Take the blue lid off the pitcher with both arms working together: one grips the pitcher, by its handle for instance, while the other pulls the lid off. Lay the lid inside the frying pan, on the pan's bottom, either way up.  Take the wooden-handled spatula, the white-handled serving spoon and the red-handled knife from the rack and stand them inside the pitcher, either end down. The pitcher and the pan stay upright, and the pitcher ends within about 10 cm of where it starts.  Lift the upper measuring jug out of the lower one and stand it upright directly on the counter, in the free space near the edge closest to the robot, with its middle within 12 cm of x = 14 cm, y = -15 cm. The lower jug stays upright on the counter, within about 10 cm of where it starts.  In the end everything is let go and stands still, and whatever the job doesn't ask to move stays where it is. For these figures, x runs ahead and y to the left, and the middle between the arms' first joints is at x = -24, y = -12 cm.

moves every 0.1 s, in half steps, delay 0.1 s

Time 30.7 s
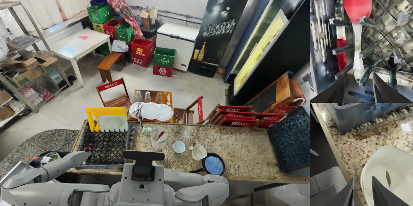C550 R484824334447573542550487586027e617770287 L347836358463592516593537502040e332715276

R507486498 L481552506
R507492500 L486550502
R506496502e505488516 L490540503
R504498501e505486521 L491530506
R502494507 L493522502
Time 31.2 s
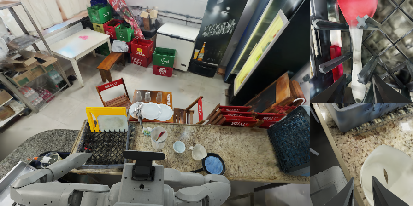C550 R485823333448574541549487586027e619768288 L343847360462591516592538502040e333723277

R501494506 L493518502
L497514500499500502460
L499510502499500502460
L498504503502500501474
Re502492511 L496502505504498498492
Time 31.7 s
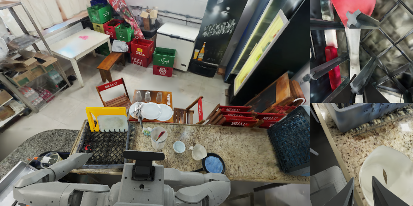C550 R485822334448574542550486586027e619767290 L343849359462591514592539499005e334726278

Re502494511 L495502504506496499495
R500498503 L495502504506496499495
R500498503 L494502505
L494502505
L494502505
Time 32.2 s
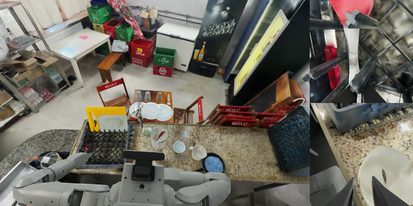C550 R485822334448574543550486585027e619767291 L343849359462591514592539500004e334726277

L494502505
L494502505
L494502505
L494502505
L495502504
L494502505
L494502505
L494502505
L494502505504498501540
L494500505504498501540
L496492502503498500530
